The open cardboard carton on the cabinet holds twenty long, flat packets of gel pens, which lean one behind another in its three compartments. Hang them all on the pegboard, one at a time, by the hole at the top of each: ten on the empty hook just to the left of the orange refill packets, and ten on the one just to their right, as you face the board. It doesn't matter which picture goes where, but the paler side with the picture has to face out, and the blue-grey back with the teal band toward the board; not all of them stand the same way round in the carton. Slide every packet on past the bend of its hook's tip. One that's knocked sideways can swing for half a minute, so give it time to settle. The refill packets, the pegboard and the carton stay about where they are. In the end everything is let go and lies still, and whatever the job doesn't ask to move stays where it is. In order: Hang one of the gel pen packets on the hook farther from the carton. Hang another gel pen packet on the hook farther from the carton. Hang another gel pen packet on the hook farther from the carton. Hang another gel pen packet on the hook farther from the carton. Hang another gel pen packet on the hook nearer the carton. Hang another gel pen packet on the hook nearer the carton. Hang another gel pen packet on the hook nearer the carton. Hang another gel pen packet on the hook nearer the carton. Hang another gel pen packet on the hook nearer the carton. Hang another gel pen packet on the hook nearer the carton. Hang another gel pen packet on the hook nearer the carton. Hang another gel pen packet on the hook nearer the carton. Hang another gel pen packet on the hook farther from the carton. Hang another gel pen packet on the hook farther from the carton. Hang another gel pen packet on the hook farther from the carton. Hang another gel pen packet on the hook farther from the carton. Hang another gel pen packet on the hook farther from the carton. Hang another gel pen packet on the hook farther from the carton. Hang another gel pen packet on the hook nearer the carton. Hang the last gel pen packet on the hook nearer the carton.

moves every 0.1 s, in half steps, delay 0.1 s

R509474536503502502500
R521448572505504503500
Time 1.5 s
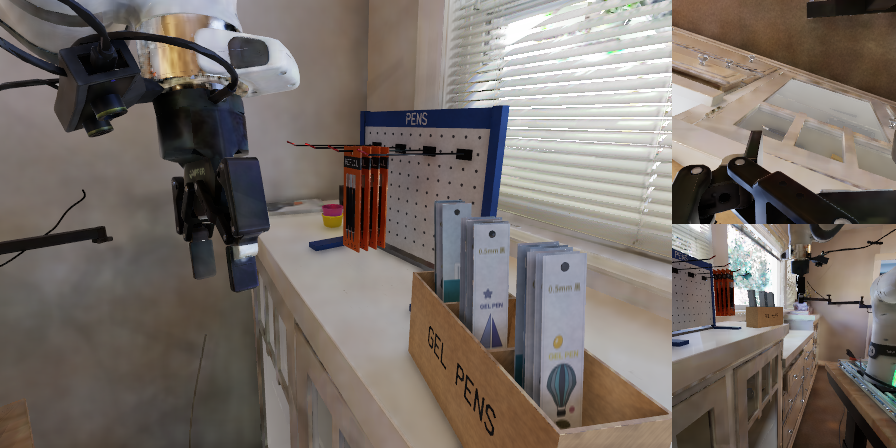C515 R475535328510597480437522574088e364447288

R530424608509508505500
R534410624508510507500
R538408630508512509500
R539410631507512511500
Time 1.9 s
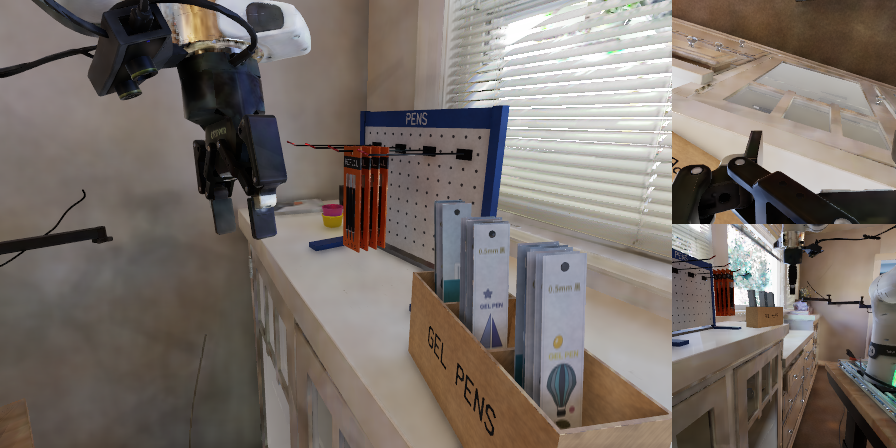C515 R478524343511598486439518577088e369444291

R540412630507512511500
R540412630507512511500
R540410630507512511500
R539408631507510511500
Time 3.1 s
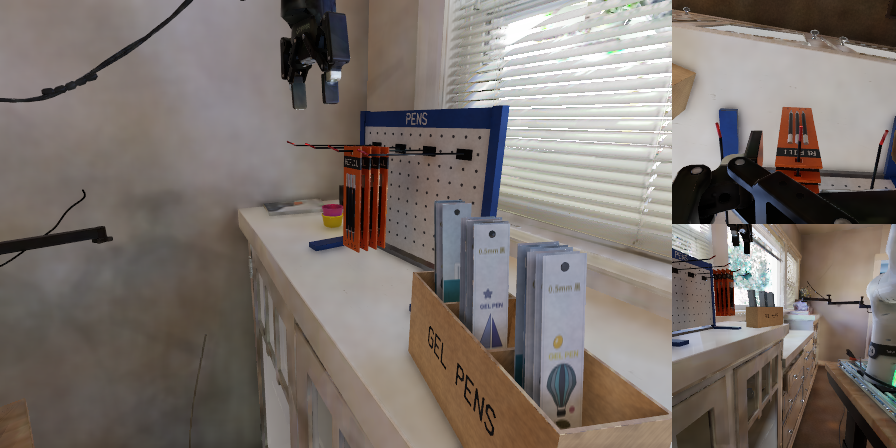C515 R493494393504600498447504585088e401440316

R522478570502506508500
R518480561500504507500
R515480555500504507500
R512480551501504505500
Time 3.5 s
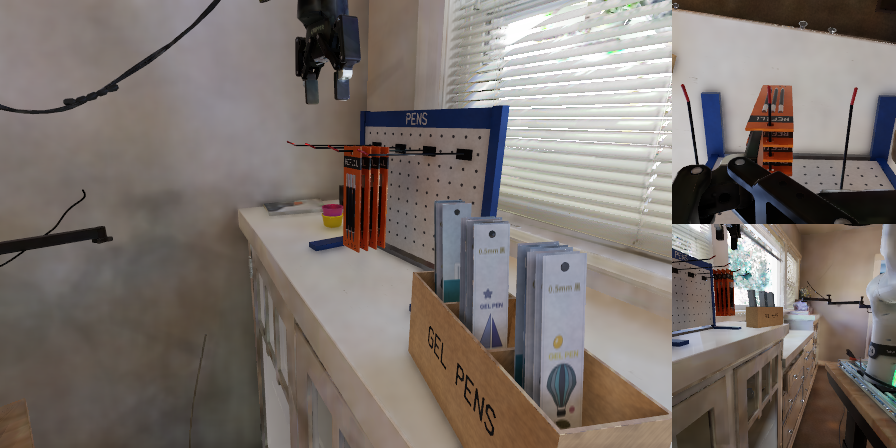C515 R497493402503600498448503585088e408442322

R510482547501504505500
R506484541501504505500
R505486535501504505500
R503486532501504505500
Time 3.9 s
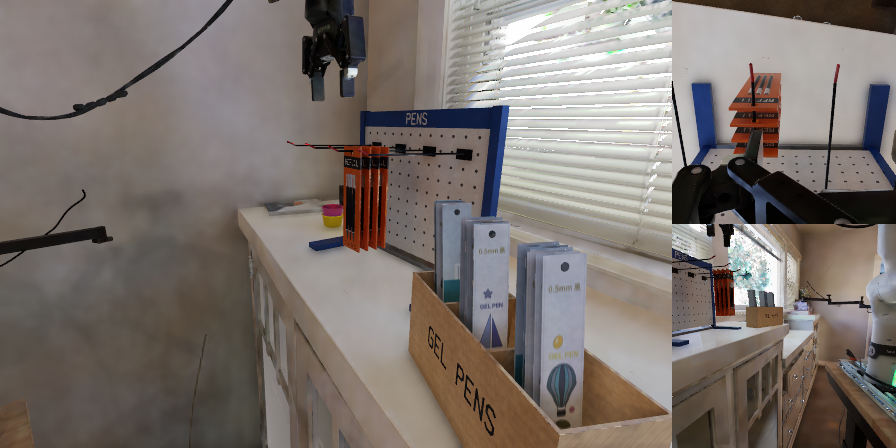C515 R498491407502600499449502586088e412443326

R502486529501502505500
R502486529501502505500
R501488526501502505500
R498490520
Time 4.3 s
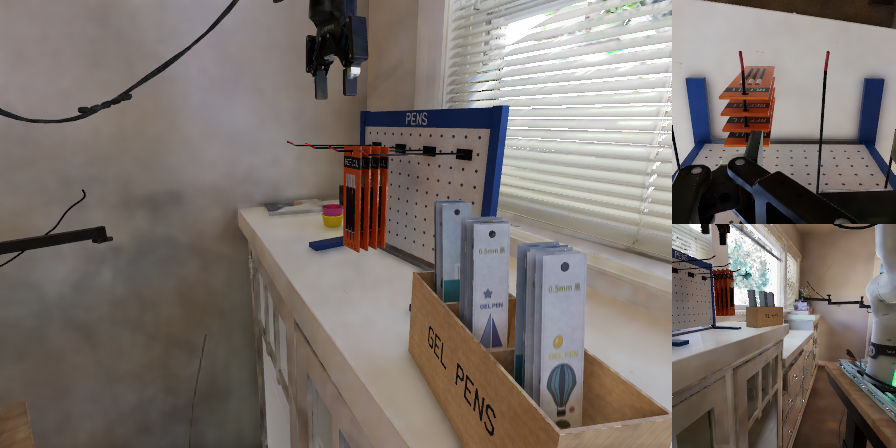C515 R499491410502600499449502586088e414445328

R496492514
R494492510
R492490509
R493490508
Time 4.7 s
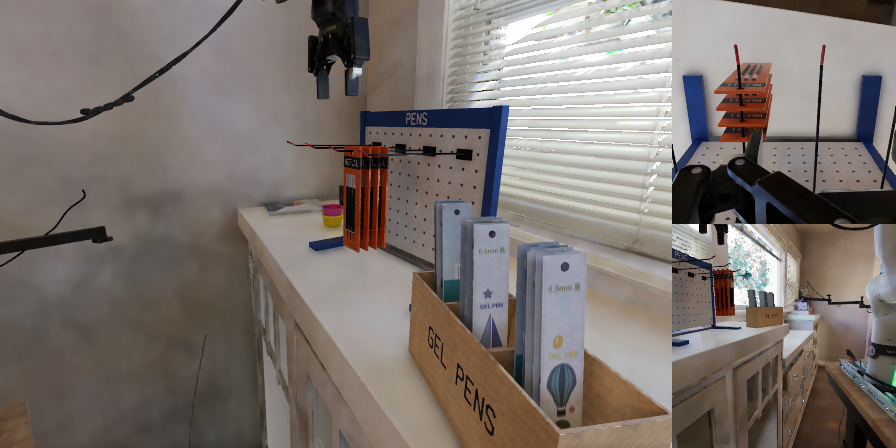C515 R500491411501600500449501586088e415445329

R495492509
R499496506
hold
hold
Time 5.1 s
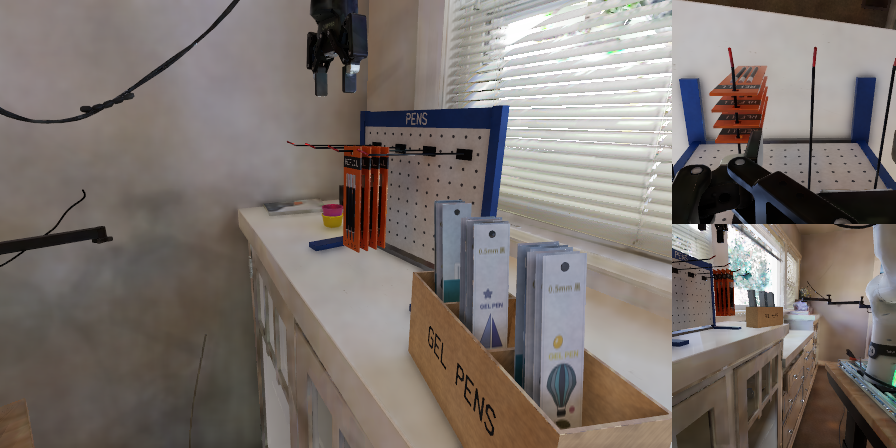C515 R499489412500600500450500586088e416446330

hold
hold
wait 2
R511504469501506494500
R523508444503510490500
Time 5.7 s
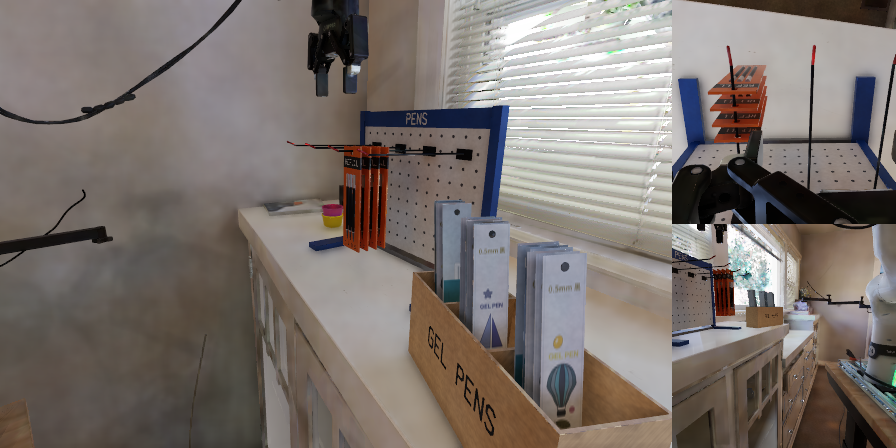C515 R499490412500600500450500587088e416446329

R533510424506514485500
R539514405507516481500
R536516394506516478500
R528518396505516480500
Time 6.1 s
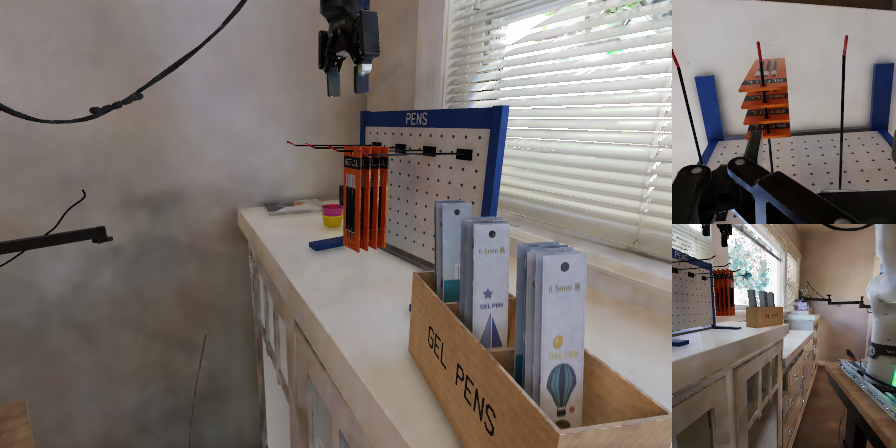C515 R506490403505600503457500590088e412444325

R527520393503516479500
R530522393502516476500
R531524395502514476500
R530524393502514476500
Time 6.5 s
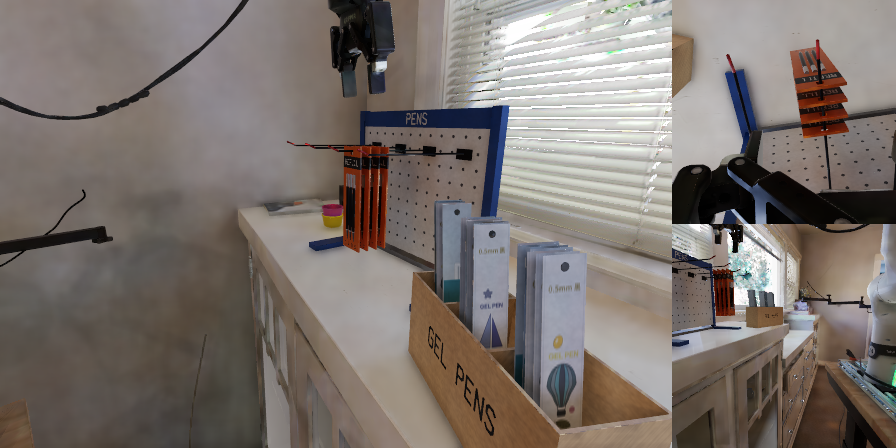C515 R511492390512599505465500594088e406441318

R530524393502516476500
R528522396502514476500
R529522394502514476500
R528522396502514476500
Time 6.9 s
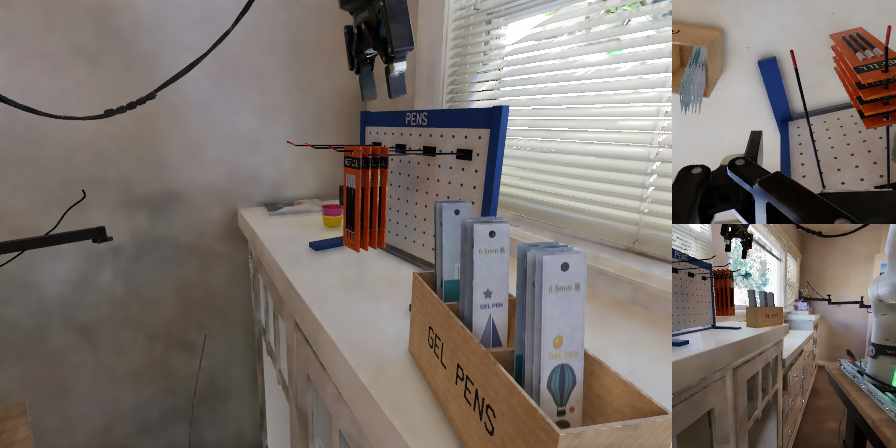C515 R517494377521598507473499596088e400440312

R525522401501514478500
R514518425499510481500
R509516436498508483500
R507514444497506485500
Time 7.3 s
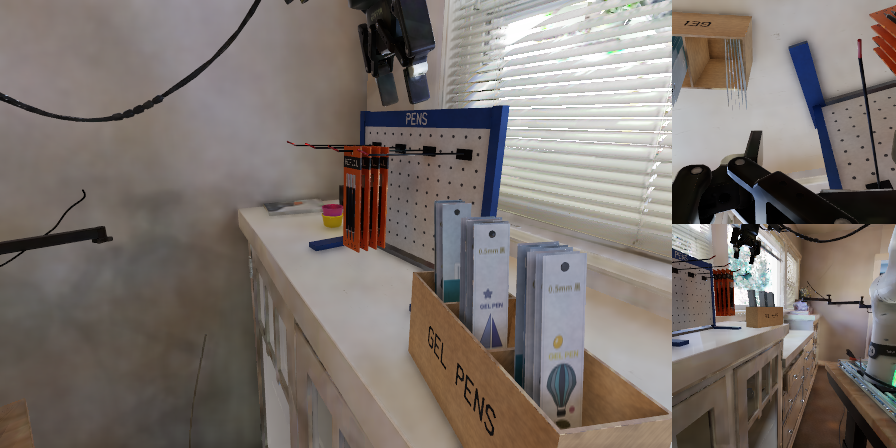C515 R521495367527596507480499598088e396439308

R511514446497506485500
R510512448499504486500
R509512452498504487500
R506510457498502487500
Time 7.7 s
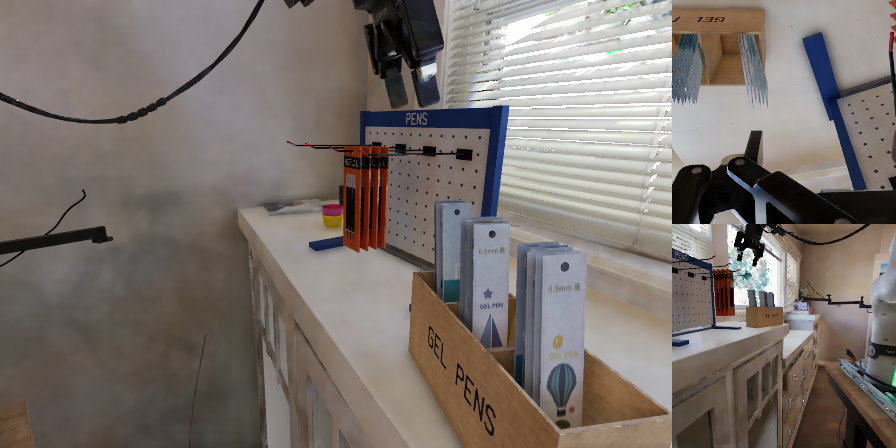C515 R524496362531595507484498599088e394439306

R504510461495502488500
R502510464495502488500
R502510464497502489500
R503508467497500489500
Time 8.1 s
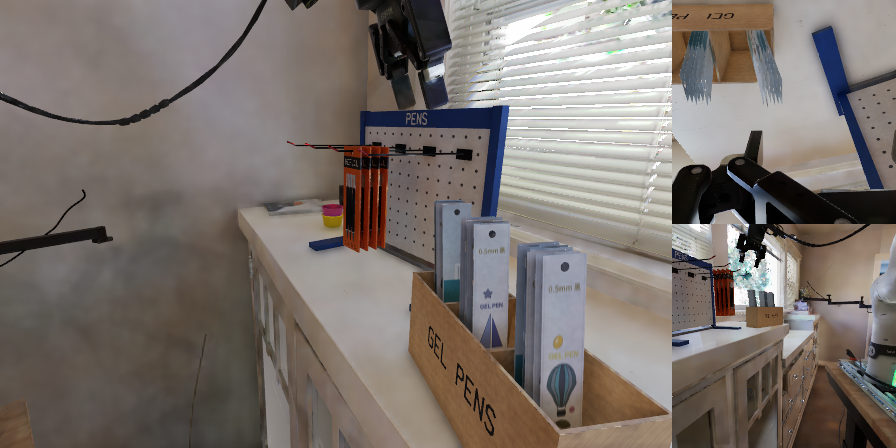C515 R525497359533594507486498599088e393439306

R501508470497500489500
R498508476496498491500
R496508479496498491500
R495506481495498493500
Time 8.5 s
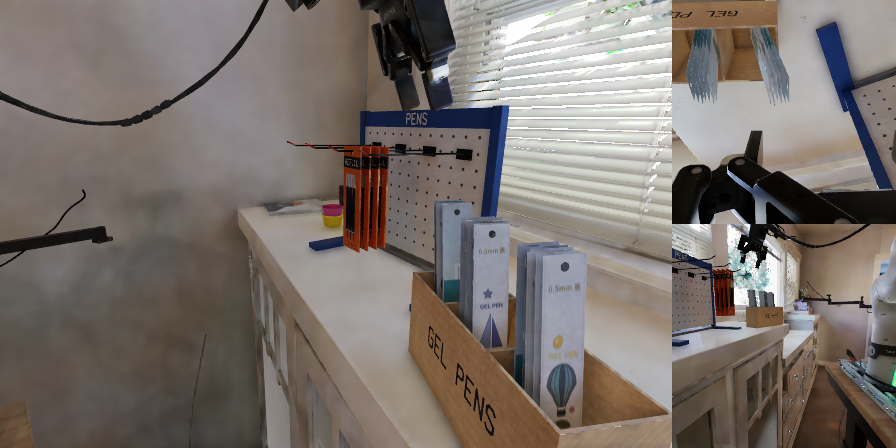C515 R525497357534594507487497599088e392439305

R497506482495498493500
R497506482495498493500
R496506484495498493500
R495506488
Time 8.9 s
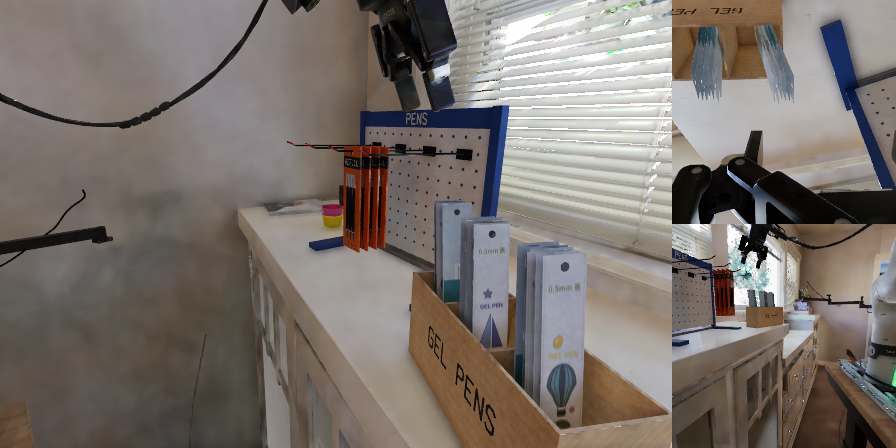C515 R526497356536593506486499599088e391439304

R494504494
hold
hold
R503498502
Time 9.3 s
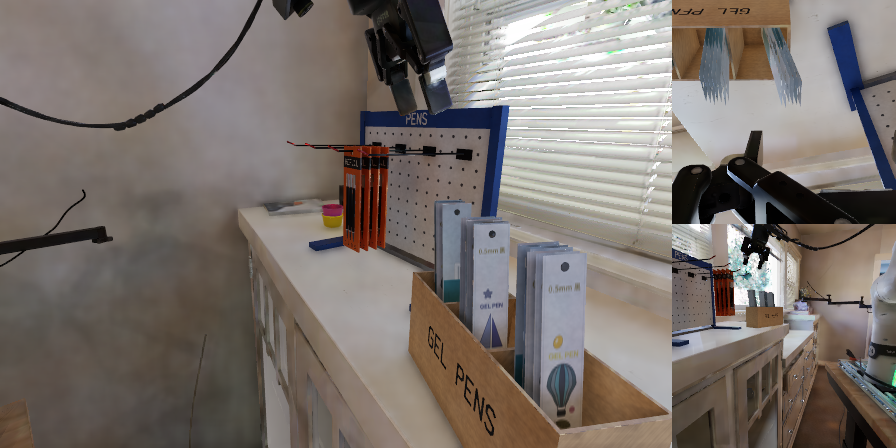C515 R524498355537593505485500599088e390439304

R503498502
R503498502
R503498502
R503498502
R503498502
R503498502
R504500500
R504500500
R504500500
R503500502
R503500502
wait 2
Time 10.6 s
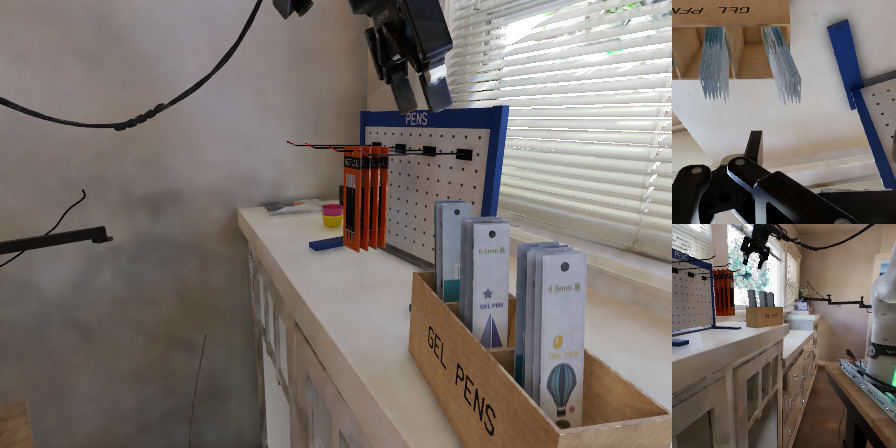C515 R525497355538593505485500599088e390439304

hold
hold
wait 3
R503500471
R505500447
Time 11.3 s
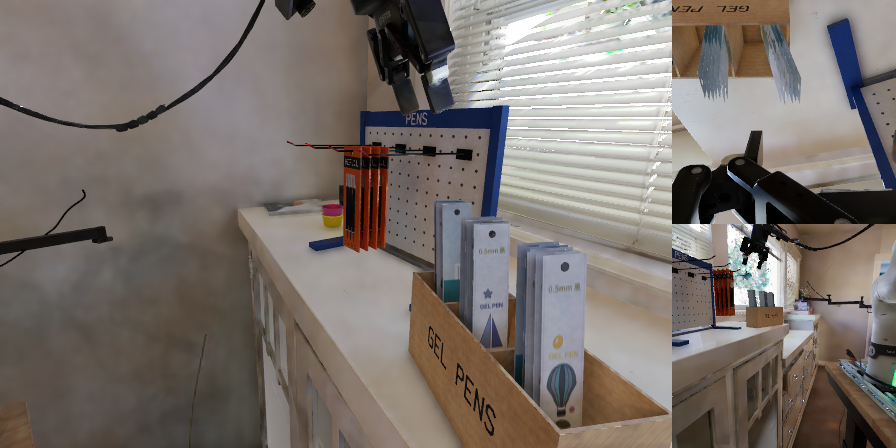C515 R525498355538593505486500599088e390439304

R507500432
R503500444
R499498451
R494498459
